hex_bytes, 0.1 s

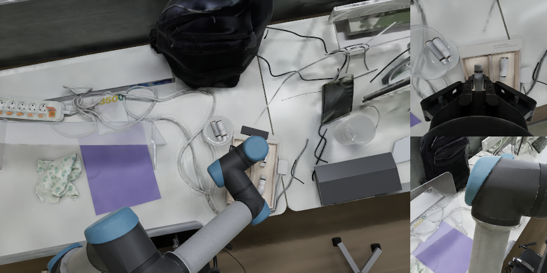R 152 1299 70, 0 100 -1, 97 0 -25, 21. Camera 1370, 0 99 10, 100 0 0

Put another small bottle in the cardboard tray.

7FA7FC863800800800FE9
